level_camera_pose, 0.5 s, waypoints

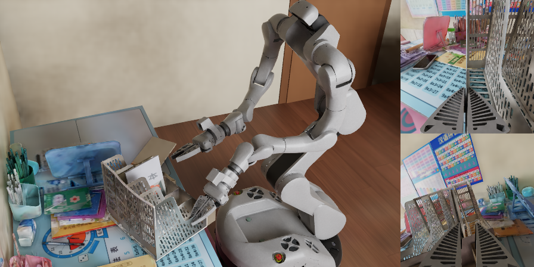R -98 1153 1507, -78 13 -62, -56 31 77, 31. L -28 1238 1227, -63 50 -60, -69 0 73, 4. Camera 1319, 0 56 83, 100 0 0
R476788627422513438444531577031 L493810557437550440431500573004

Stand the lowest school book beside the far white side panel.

R481799658406494466472570565032 L493810557437550440431500573000
